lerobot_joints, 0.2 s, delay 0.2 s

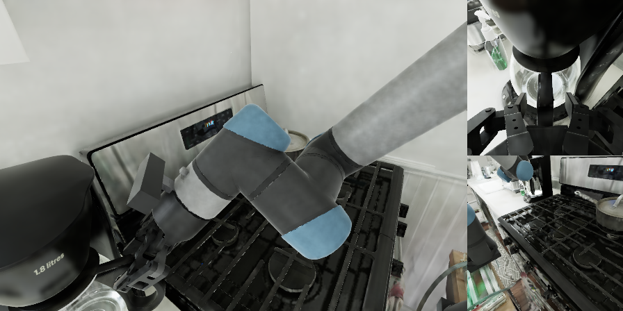R joints -177 -83 133 -178 -59 -34, 495 288 182, 50 54 -68, 74 -67 0, 50. Camera 218 364 485, 55 -69 -47, -80 -59 -6
{"j1.pos": -177.0, "j2.pos": -83.2, "j3.pos": 133.3, "j4.pos": -177.6, "j5.pos": -59.1, "j6.pos": -34.2, "grip.pos": 59}

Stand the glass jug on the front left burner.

{"j1.pos": -176.0, "j2.pos": -80.7, "j3.pos": 132.5, "j4.pos": -179.7, "j5.pos": -59.6, "j6.pos": -33.3, "grip.pos": 59}
